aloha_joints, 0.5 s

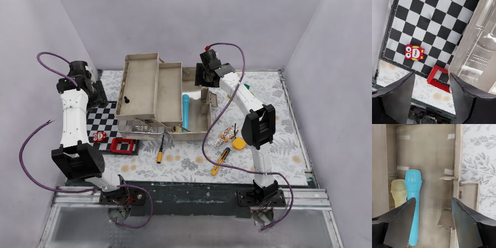R joints 27 124 122 -45 7 26, 500 -58 183, 66 18 -73, 5 -98 -20, 54. L joints 13 89 95 -67 -7 -6, 325 401 237, 45 24 -86, 39 -92 -5, 54. Camera -190 -3 947, 52 3 -86, 1 -100 -2
[0.234, 1.547, 1.663, -1.171, -0.126, -0.107, 0.58, 0.467, 2.163, 2.124, -0.791, 0.131, 0.449, 0.59]

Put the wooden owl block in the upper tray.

[0.371, 1.382, 1.325, -0.852, 0.035, 0.059, 0.74, 0.426, 2.463, 2.536, -0.917, 0.247, 0.310, 0.65]
